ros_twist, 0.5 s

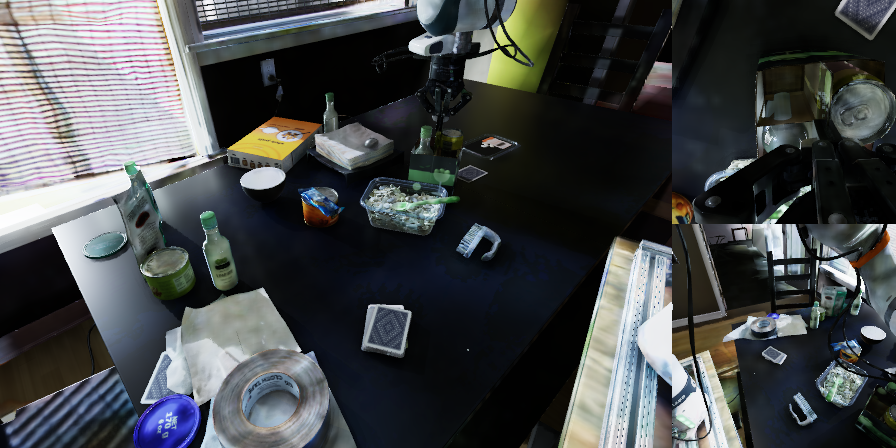R 532 -341 176, -1 1 -100, -96 -28 0, 3. Camera 191 500 525, 51 -63 -59, -79 -61 -3

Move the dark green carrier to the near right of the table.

twist: {linear: {x: 0.001, y: 0.001, z: -0.022}, angular: {x: 0.00, y: 0.00, z: 0.00}}
gripper: {position: 0.000}
